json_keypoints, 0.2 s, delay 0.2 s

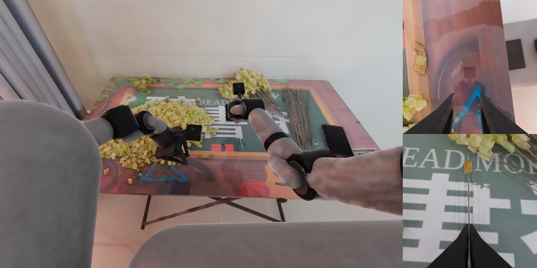R 706 -97 37, 73 1 -68, 2 -100 1, 1. L 430 101 91, -7 -49 -87, -99 16 -1, 26. Base. Camera 61 60 586, 69 -2 -72, -2 -100 0
{"right": {"points": [618.2, -98.0, 119.5, 705.6, -86.8, 37.3, 706.0, -107.5, 37.6]}, "left": {"points": [438.1, 160.7, 194.6, 407.0, 105.2, 90.3, 452.5, 97.8, 90.8]}, "base": [0.0, 0.0, 0.000]}

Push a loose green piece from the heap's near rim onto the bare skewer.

{"right": {"points": [614.4, -95.5, 103.8, 700.2, -83.3, 20.1, 700.7, -103.3, 20.1]}, "left": {"points": [438.0, 160.6, 194.5, 406.3, 105.1, 90.2, 453.3, 97.6, 90.7]}}
